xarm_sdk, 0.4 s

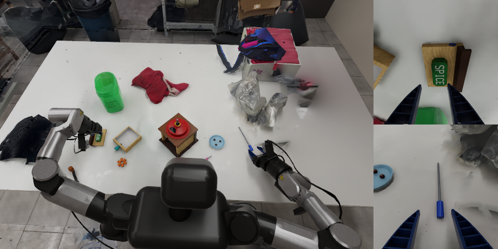R 386 -362 48, 79 32 -52, 37 -93 -2, 49. L 437 492 71, 26 -2 -97, -7 100 -4, 40. Camera -130 -32 1051, 55 3 -83, 5 -100 0
right.set_servo_cartesian([386.2, -362.4, 47.7, -177.9, -58.3, 19.8])
right.set_gripper_position(404)
left.set_servo_cartesian([436.5, 492.3, 71.1, -177.5, 14.9, -175.2])
left.set_gripper_position(329)

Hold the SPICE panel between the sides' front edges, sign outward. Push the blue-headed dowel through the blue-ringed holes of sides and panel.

right.set_servo_cartesian([387.4, -370.0, 45.5, -179.5, -58.2, 20.8])
right.set_gripper_position(415)
left.set_servo_cartesian([437.2, 499.6, 70.3, -179.6, 14.7, -175.7])
left.set_gripper_position(340)
